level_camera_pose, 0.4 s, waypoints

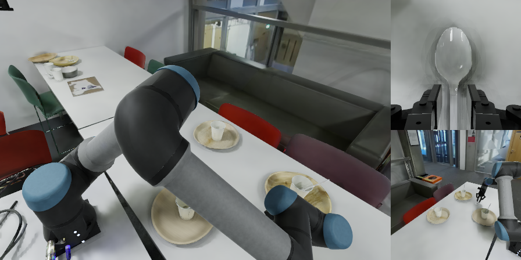R 247 705 382, -33 82 47, 81 0 58, 22. Camera 735, 2 60 80, 100 -3 0
R562676345467582547581500558022

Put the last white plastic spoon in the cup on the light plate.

R561677346467582547581500558023
